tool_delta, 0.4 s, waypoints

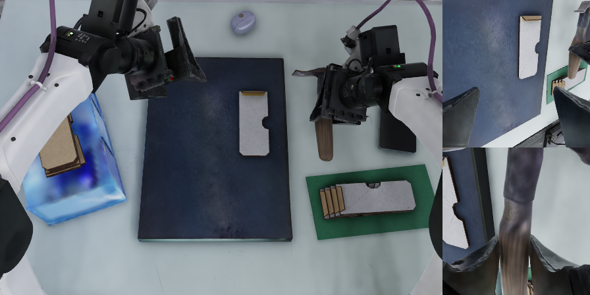R 202 813 414, -33 87 37, 93 37 -4, 31. L -73 703 426, 52 75 41, 82 -57 1, 84. Camera 880, 0 92 39, 100 0 0

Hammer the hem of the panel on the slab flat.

R515440465541515517487 L500500500500500500500
